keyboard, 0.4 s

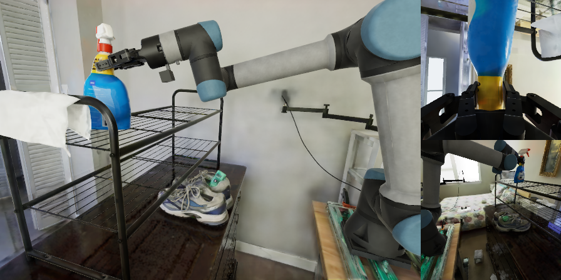R -271 -33 561, -95 31 -6, 6 0 -100, 32. Camera 447, 1 26 96, 100 -5 0

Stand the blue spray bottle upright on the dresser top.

> d4 r19 s2 x32
